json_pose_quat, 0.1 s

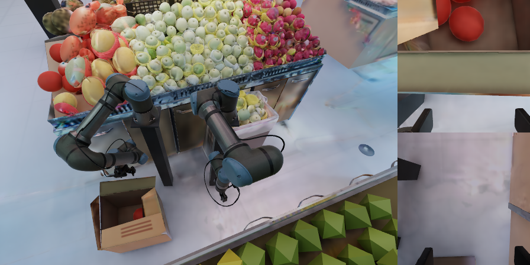R -338 -214 655, 0 -1 -100, -94 -33 0, 87. L -144 485 507, -11 -2 -99, -15 99 0, 88. Camera -745 -70 1891, 59 -1 -80, -1 -100 0
{"right": {"position": [-0.338, -0.214, 0.655], "rotation": [0.002, 0.816, -0.578, 0.002], "gripper": 0.087}, "left": {"position": [-0.144, 0.485, 0.507], "rotation": [0.053, 0.077, -0.996, 0.005], "gripper": 0.088}}

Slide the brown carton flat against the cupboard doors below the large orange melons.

{"right": {"rotation": [0.002, 0.816, -0.578, 0.001], "gripper": 0.088}, "left": {"position": [-0.142, 0.484, 0.489], "rotation": [0.061, 0.078, -0.995, 0.003]}}
